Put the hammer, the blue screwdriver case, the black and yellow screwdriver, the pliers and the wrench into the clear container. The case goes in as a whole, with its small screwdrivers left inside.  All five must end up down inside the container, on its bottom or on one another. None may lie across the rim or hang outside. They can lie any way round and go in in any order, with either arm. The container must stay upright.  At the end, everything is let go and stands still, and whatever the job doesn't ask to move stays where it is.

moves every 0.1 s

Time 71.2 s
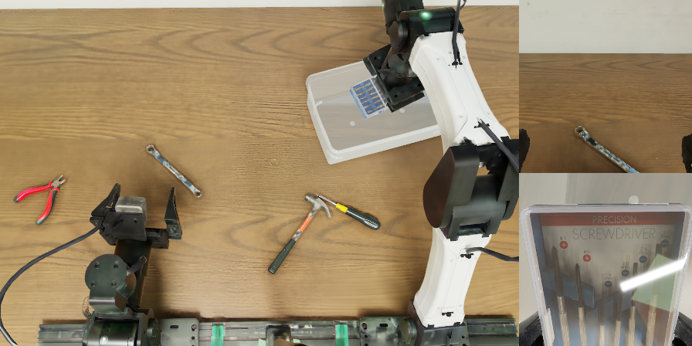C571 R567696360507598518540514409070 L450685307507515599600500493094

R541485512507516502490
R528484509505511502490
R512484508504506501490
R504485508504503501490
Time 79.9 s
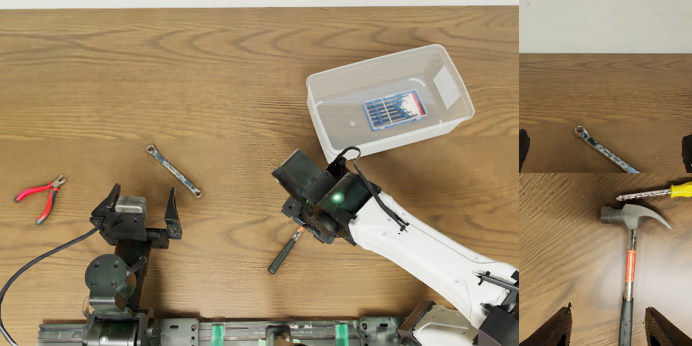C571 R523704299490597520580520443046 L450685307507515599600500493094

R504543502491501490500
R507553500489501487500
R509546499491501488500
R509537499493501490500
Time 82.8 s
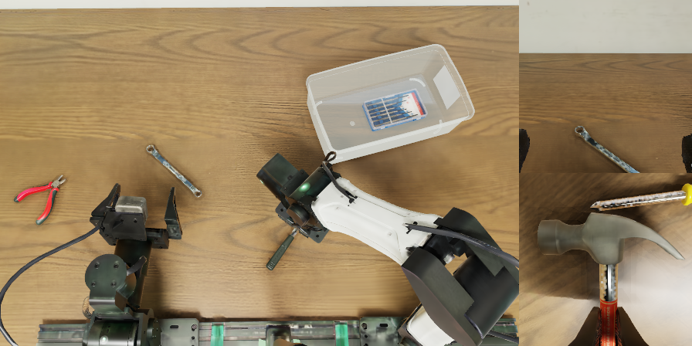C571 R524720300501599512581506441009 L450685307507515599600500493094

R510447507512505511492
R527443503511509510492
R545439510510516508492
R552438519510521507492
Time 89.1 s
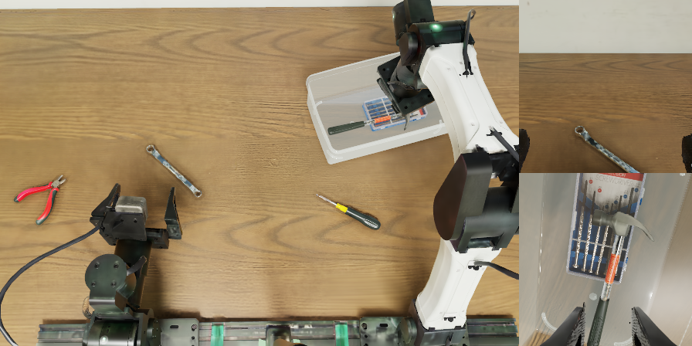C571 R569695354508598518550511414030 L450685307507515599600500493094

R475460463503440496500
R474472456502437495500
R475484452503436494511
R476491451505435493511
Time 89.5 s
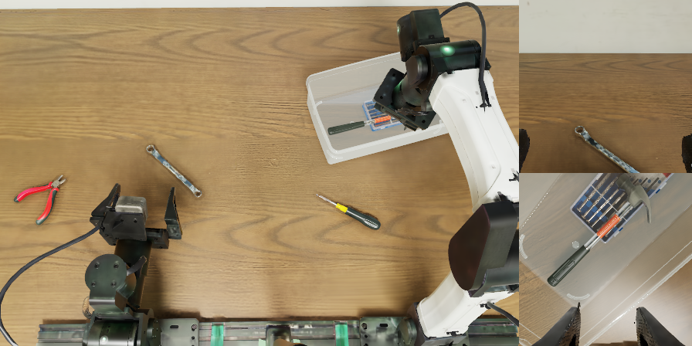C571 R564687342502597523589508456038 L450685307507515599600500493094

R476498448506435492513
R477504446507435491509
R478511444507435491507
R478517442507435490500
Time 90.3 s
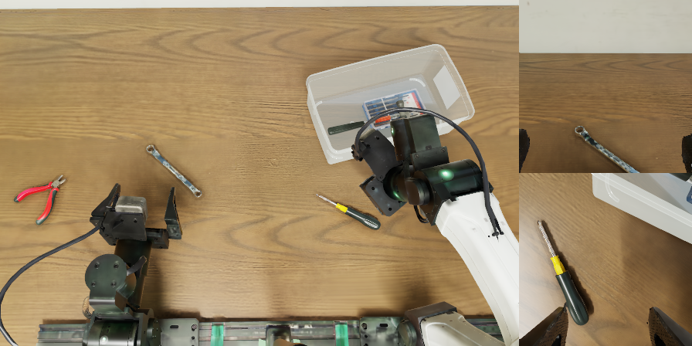C571 R555695312489594532577488563051 L450685307507515599600500493094

R484525470504462495500
R486524477502472497500
R489516484501482500500
R491509487500489501500
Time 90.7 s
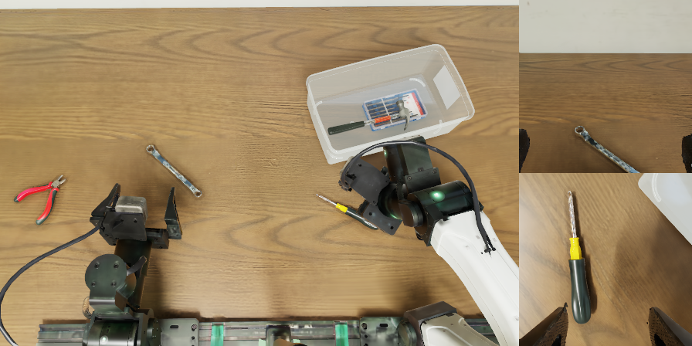C571 R553702307486594531554481582051 L450685307507515599600500493094

R491504490500493503500
R492503491500495503500
R492503491500495504500
R492503491500496504500
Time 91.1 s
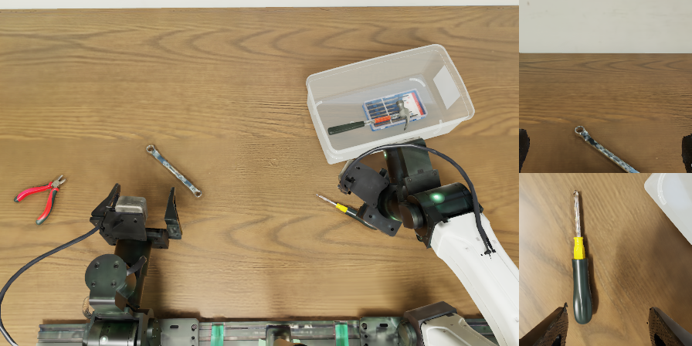C571 R552702306485594530550481584051 L450685307507515599600500493094

R493502492500497503500
R495501495
R498501498
hold
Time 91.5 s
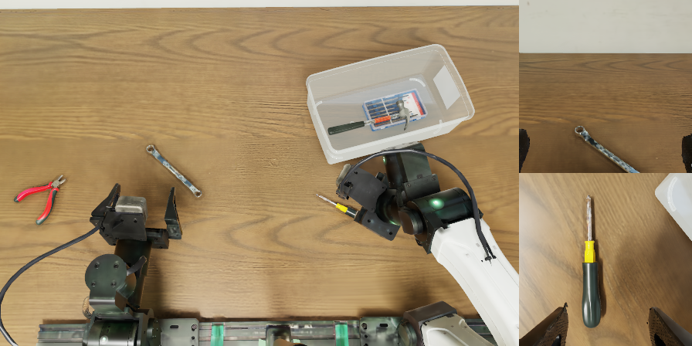C571 R551702304482594530549482586051 L450685307507515599600500493094

hold
hold
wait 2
R499514501496501499500
R497527503491502499500
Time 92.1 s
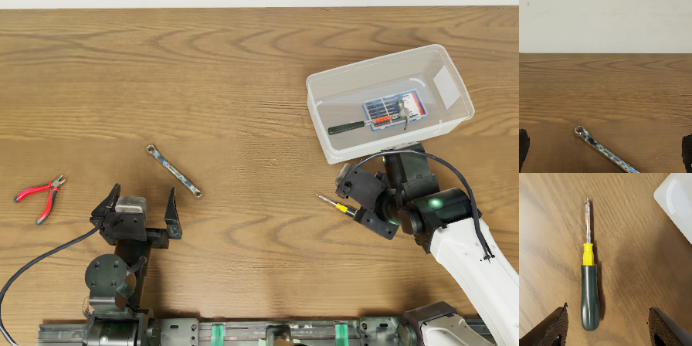C571 R550704305482594530549482586051 L450685307507515599600500493094

R496544500485501498500
R496552497482502498500
R496545495484502499500
R497536494487501499500
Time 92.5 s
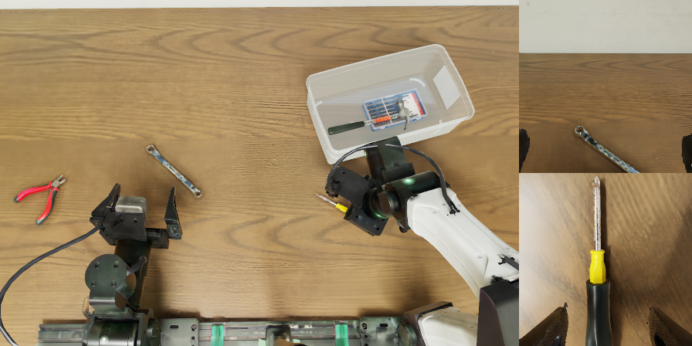C571 R550717305484597516549494587051 L450685307507515599600500493094

R497525495491501500500
R498519495493501500500
R499512495495501500500
R499508496496501500500
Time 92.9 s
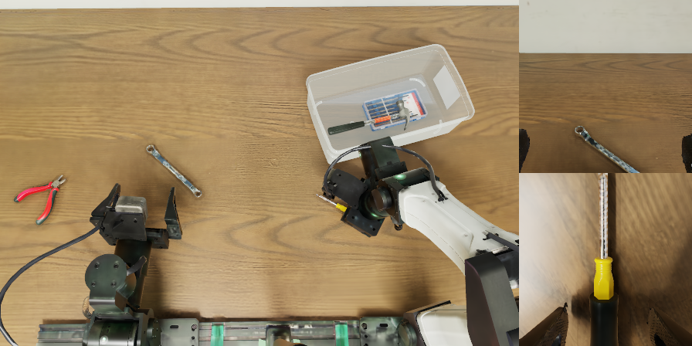C571 R549723305484598510549499587051 L450685307507515599600500493094

R499506496497501500500
R499506497497501500500
R500506497497501500500
R500505497497501500500
R500504498
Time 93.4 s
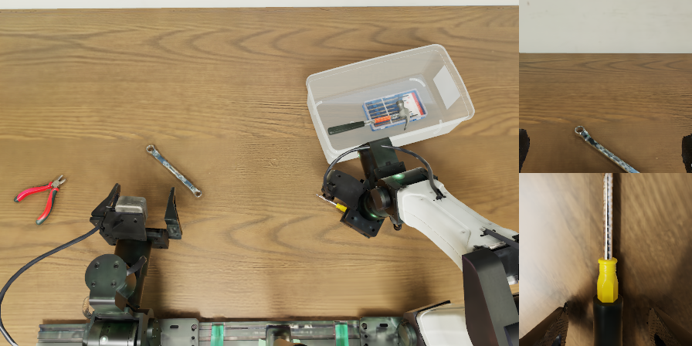C571 R549724304484598508549501587051 L450685307507515599600500493094

R500502499
hold
hold
hold
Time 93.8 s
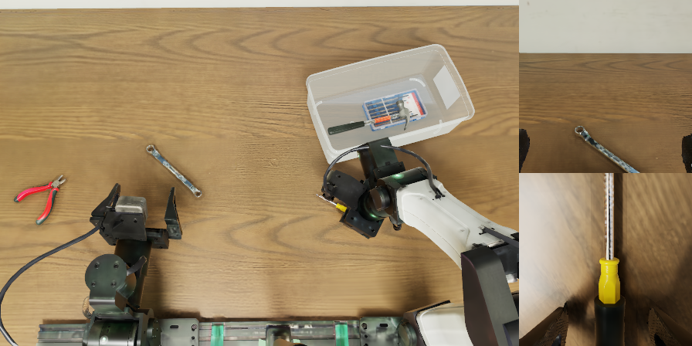C571 R549725304484598508549501587051 L450685307507515599600500493094

R500500500500500500460
R500500500500500500460
R500500500500500500471
R500500499499500499484
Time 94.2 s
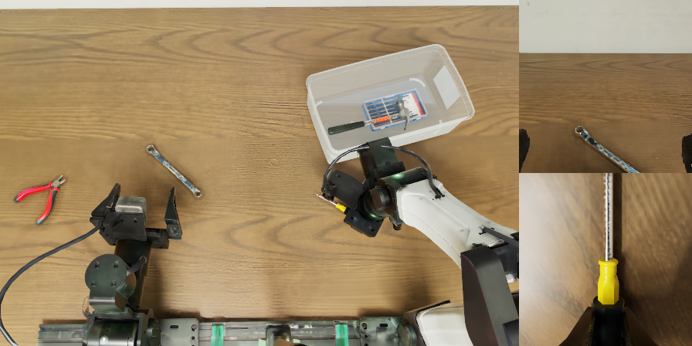C571 R549725304484598508550501587016 L450685307507515599600500493094

R500500499500500499485
R500500500500500500485
R499489505504500501490
R497478510509500502490
R495454518517497504490
R494434525524495505490
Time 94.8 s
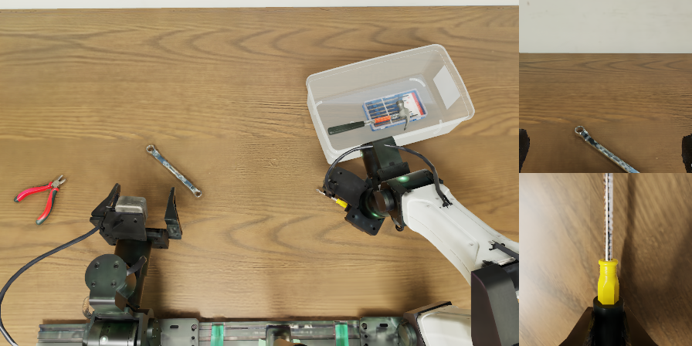C571 R548721305483598513550497587016 L450685307507515599600500493094

R497420532523489502490
R499412538521483499490
R502417546517481496490
R507425549514481494490
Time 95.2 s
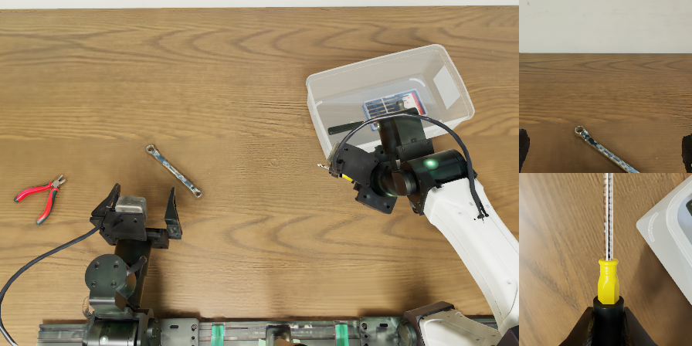C571 R547694315479594526536482591016 L450685307507515599600500493094

R511442555510483493490
R514458557506485493490
R517474562503488494490
R519483565502490495490
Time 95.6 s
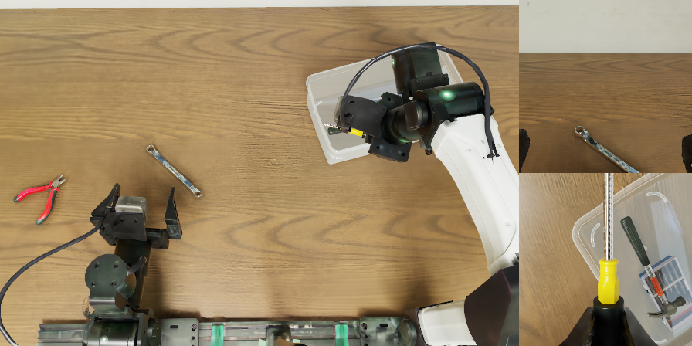C571 R551684334482595526524479595016 L450685307507515599600500493094

R521498569500494496490
R522509571500496497490
R521517562500498498490
R520519552500499499490
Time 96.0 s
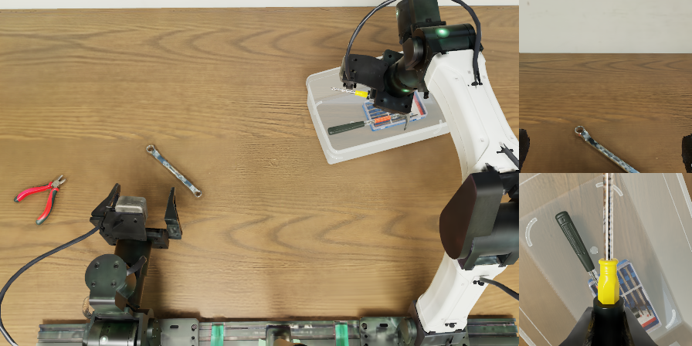C571 R555689354484596522521482596016 L450685307507515599600500493094

R516510537
R513502529503500500490
R510494518503500500490
R507490511503500500490
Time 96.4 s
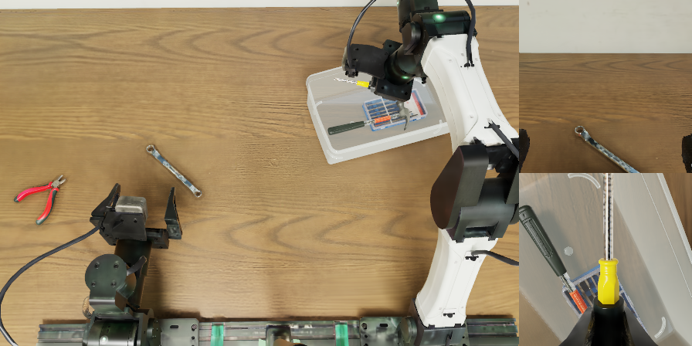C571 R558695363485597520521483596016 L450685307507515599600500493094

R507490507
R507491507
R507492506
R507492506
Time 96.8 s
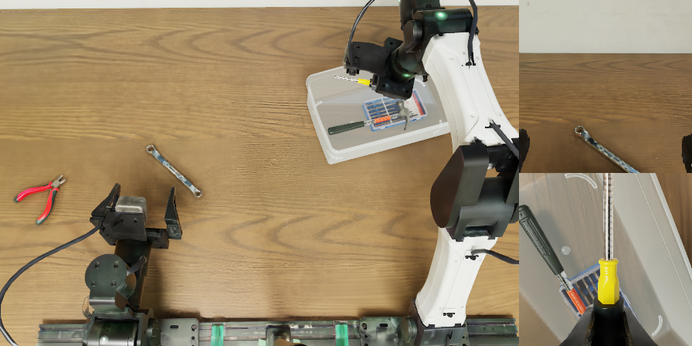C571 R559694363485597521521483596016 L450685307507515599600500493094

R505494505
R503496503
R501499501
hold
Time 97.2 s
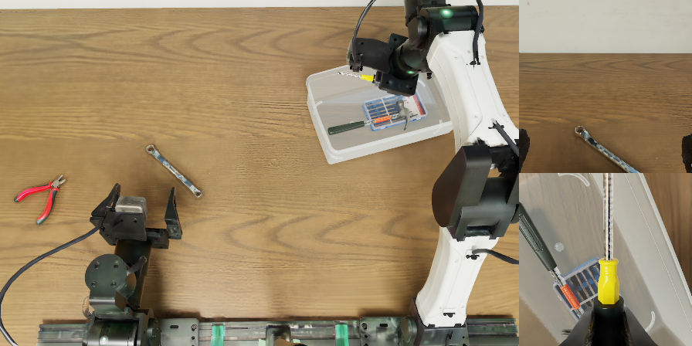C571 R560693364485596523521481596016 L450685307507515599600500493094

hold
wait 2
R498512501498499500490
R497523502496499500490
R496540502492498500490
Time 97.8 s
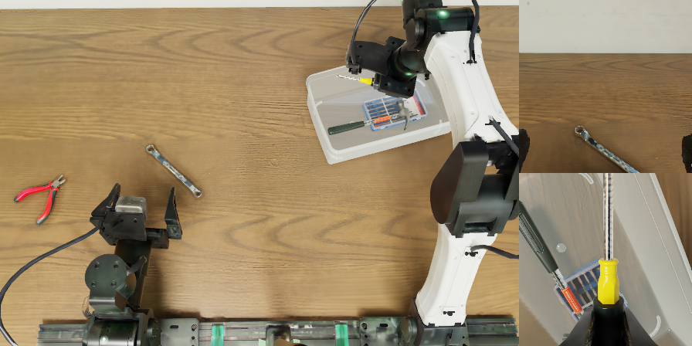C571 R560697364485597519520485597016 L450685307507515599600500493094

R495550503491498500490
R495547502492498500490
R495539502494498500490
R496527501496498500490
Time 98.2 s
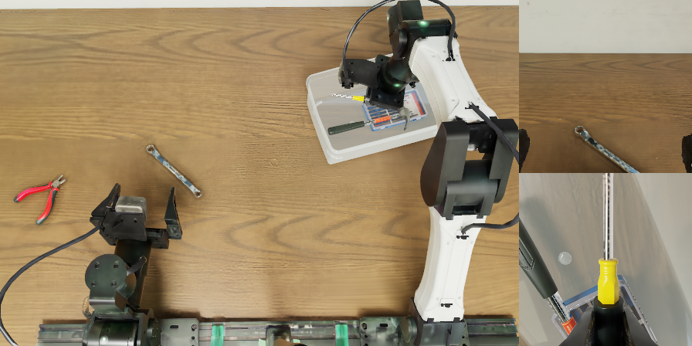C571 R560714363485599507519496598016 L450685307507515599600500493094

R495521501498499500490
R496515502499499500490
R496511501
R496508500
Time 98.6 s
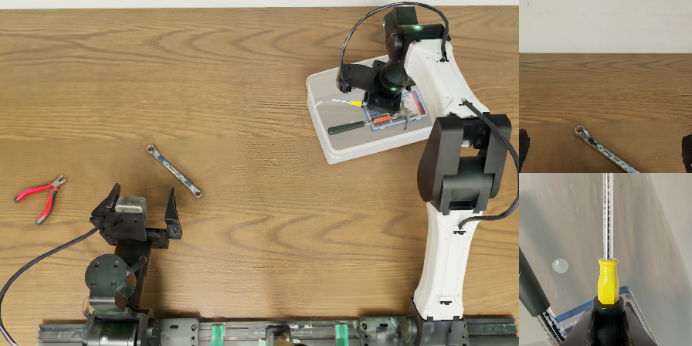C571 R560718364485599505519498598016 L450685307507515599600500493094

R496505500
R496504499
R496504499
R496504499499499500521
